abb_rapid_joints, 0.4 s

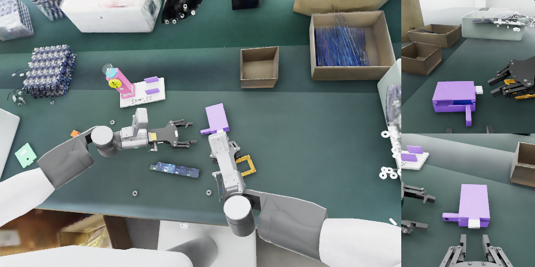R joints 36 60 -98 -120 61 -11 -54, 367 -131 45, 82 22 -53, 26 -97 0, 26. L joints -30 40 68 -82 -35 -4 -30, 403 -20 32, 24 -88 -40, -97 -26 0, 58. Camera 152 -204 737, 33 19 -92, 6 -98 -18
T_ROB_R: MoveAbsJ [35.6,59.6,-98.4,-120.0,60.8,-10.7,-54.4], vmax, fine, tool0;
T_ROB_R: g_MoveTo 25.6;
T_ROB_L: MoveAbsJ [-29.8,39.7,67.7,-82.4,-34.9,-4.0,-30.3], vmax, fine, tool0;
T_ROB_L: g_MoveTo 57.9;

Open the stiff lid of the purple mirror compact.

T_ROB_R: MoveAbsJ [35.5,59.6,-98.3,-120.0,60.8,-10.7,-54.4], vmax, fine, tool0;
T_ROB_R: g_MoveTo 26.0;
T_ROB_L: MoveAbsJ [-30.2,37.8,67.9,-81.3,-34.4,-3.5,-29.7], vmax, fine, tool0;
T_ROB_L: g_MoveTo 29.6;
